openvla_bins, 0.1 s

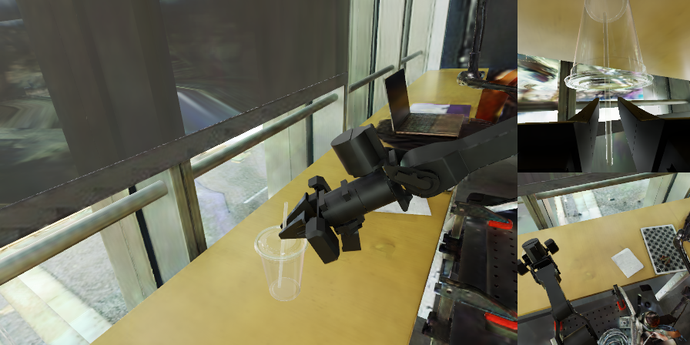R 49 102 560, -81 45 37, -17 43 -89, 22. Camera 473, -9 -91 -41

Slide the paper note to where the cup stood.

135 126 125 129 128 127 189
